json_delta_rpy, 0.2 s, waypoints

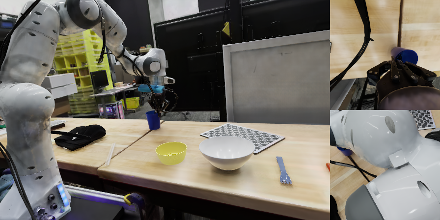R 630 -128 83, 1 12 -99, 15 98 12, 5. Camera -374 -594 371, 89 38 -23, 36 -92 -13

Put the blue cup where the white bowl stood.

{"arm": {"grip": 0.36}}
